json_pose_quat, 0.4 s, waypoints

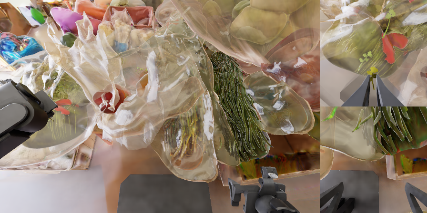R 237 -251 34, 61 0 -79, 0 -100 0, 99. L 425 400 135, 22 25 -94, 74 -68 0, 10. Base. Camera 219 26 559, 50 0 -87, 0 -100 0
{"right": {"position": [0.237, -0.251, 0.034], "rotation": [0.001, 0.947, 0.000, 0.321], "gripper": 0.099}, "left": {"position": [0.425, 0.400, 0.135], "rotation": [0.069, -0.903, -0.396, -0.153], "gripper": 0.010}, "base": [0.000, 0.000, 0.000]}

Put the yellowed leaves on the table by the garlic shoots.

{"right": {"position": [0.236, -0.251, 0.036]}, "left": {"position": [0.425, 0.400, 0.142]}}
